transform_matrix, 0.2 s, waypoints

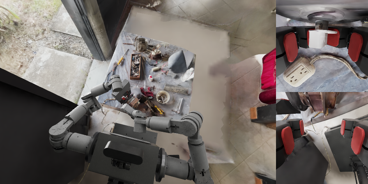R 283 98 126, 12 27 -96, -39 -87 -30, 106. L 428 163 20, -6 -9 -99, -88 48 1, 1. Camera 128 -36 1303, 30 7 -95, 23 -97 0
right matrix: 0.911 -0.395 0.115 0.283 -0.411 -0.870 0.273 0.098 -0.008 -0.296 -0.955 0.126; gripper: 0.106
left matrix: -0.474 -0.879 -0.062 0.428 -0.874 0.477 -0.089 0.163 0.108 0.012 -0.994 0.020; gripper: 0.001

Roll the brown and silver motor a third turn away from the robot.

right matrix: 0.908 -0.402 0.117 0.282 -0.418 -0.866 0.273 0.100 -0.008 -0.297 -0.955 0.119
left matrix: -0.475 -0.878 -0.061 0.430 -0.873 0.479 -0.089 0.166 0.108 0.011 -0.994 0.020; gripper: 0.000
